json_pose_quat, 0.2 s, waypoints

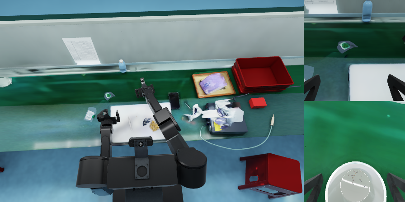R 648 -5 21, 61 19 -77, 30 -95 0, 96. L 442 233 87, 93 1 -36, 2 -100 0, 99. Camera -90 -30 1234, 47 -3 -88, -5 -100 0
{"right": {"position": [0.648, -0.005, 0.021], "rotation": [0.049, -0.930, -0.142, -0.334], "gripper": 0.096}, "left": {"position": [0.442, 0.233, 0.087], "rotation": [0.005, -0.825, -0.006, -0.565], "gripper": 0.099}}

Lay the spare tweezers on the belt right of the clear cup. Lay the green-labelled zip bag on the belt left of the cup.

{"right": {"position": [0.647, -0.006, 0.026], "rotation": [0.048, -0.931, -0.142, -0.333], "gripper": 0.098}, "left": {"position": [0.451, 0.235, 0.083], "rotation": [0.008, -0.837, -0.023, -0.547]}}
